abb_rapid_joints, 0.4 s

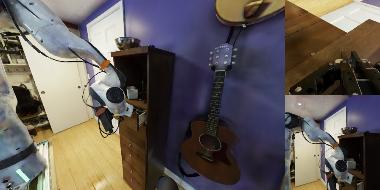R joints 2 4 -30 -144 66 125 -71, 462 -73 155, 37 64 -67, -2 73 68, 12. Camera 163 -601 489, 69 66 -30, 69 -73 0
MoveAbsJ [1.8,4.1,-29.7,-143.7,66.4,124.6,-70.5], vmax, fine, tool0;
g_MoveTo 12.2;

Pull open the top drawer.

MoveAbsJ [-2.0,-8.8,-33.0,-157.0,58.9,128.2,-73.6], vmax, fine, tool0;
g_MoveTo 0.0;
